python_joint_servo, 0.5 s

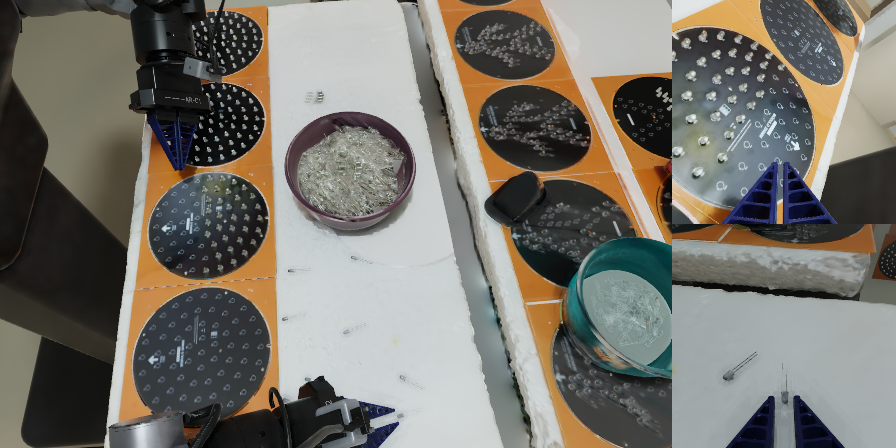R joints 6 -30 2 -107 -40 26 -103, 452 -288 22, 88 20 -43, 22 -97 0, 14. L joints 20 23 6 -123 87 86 128, 169 91 60, 9 -89 -44, -67 -38 64, 6. Camera 381 -323 643, 3 45 -89, 100 -7 0
right.servo_j([0.100, -0.522, 0.039, -1.859, -0.700, 0.460, -1.795])
right.gripper.move(0.014)
left.servo_j([0.346, 0.409, 0.104, -2.144, 1.521, 1.503, 2.235])
left.gripper.move(0.006)

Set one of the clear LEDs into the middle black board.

right.servo_j([0.076, -0.504, 0.054, -1.807, -0.692, 0.431, -1.808])
